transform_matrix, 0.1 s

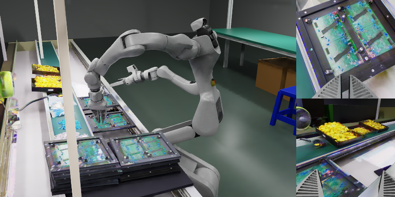R 512 -250 108, 94 -4 -33, -4 -100 2, 118. L 337 282 48, 9 -33 -94, -97 -26 -1, 14. Base. Camera -537 1757 806, 34 -87 -34, -93 -36 0
right matrix: 0.330 -0.038 0.943 0.512 0.005 -0.999 -0.042 -0.250 0.944 0.019 -0.330 0.108; gripper: 0.118
left matrix: 0.238 -0.967 0.094 0.337 -0.908 -0.256 -0.333 0.282 0.346 -0.006 -0.938 0.048; gripper: 0.014
base: 0.000 0.000 0.000

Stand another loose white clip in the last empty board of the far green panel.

right matrix: 0.329 -0.037 0.943 0.512 0.006 -0.999 -0.041 -0.250 0.944 0.020 -0.329 0.108
left matrix: 0.176 -0.982 0.066 0.334 -0.931 -0.188 -0.313 0.302 0.320 -0.006 -0.947 0.047; gripper: 0.013
